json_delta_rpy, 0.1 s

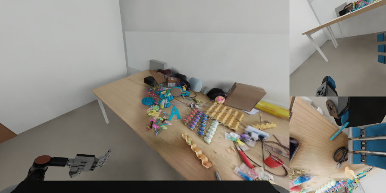R 109 -417 -3, 56 -20 -81, -69 -66 -31, 14, tips -99 -71 132, -87 -93 123, -63 -111 120, -37 -126 116. L 457 433 -93, 88 28 -37, 28 -96 -5, 144, tips -104 36 147, -157 205 127, -127 221 126, -95 235 127. Base. Camera 123 1 729, 81 0 -58, 0 -100 0

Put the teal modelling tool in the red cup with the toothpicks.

{"right": {"position": {"x": 0.5, "y": 0.5, "z": -0.9}}}
